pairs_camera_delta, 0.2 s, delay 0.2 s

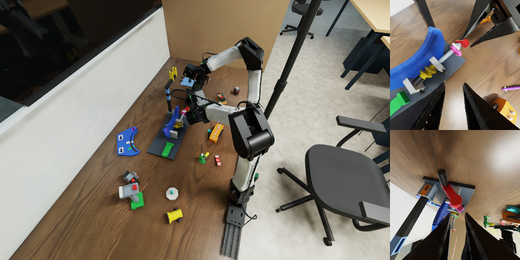R -34 -145 991, -40 86 31, 91 41 3, 25. L -16 -67 902, -29 5 96, 89 -36 29, 32. Camera 782, 0 -62 -79

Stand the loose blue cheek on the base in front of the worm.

R: position x=-5 y=-12 z=-13 rotation rx=+0.4 ry=-2.2 rz=+1.2 grip=+1 | L: position x=+0 y=+0 z=+0 rotation rx=+0.0 ry=-0.1 rz=+0.0
